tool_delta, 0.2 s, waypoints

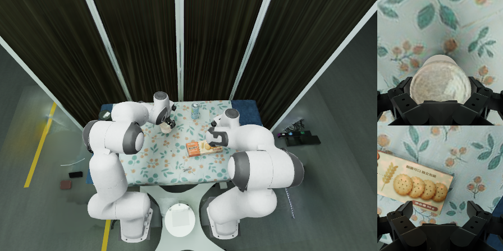R 227 1134 506, 0 100 0, 87 0 50, 85. L -133 1181 643, 0 100 0, 89 -1 -46, 85. Camera 1238, 2 88 48, 100 -2 0

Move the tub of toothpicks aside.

R487492500500500501500 L498500499500501500460
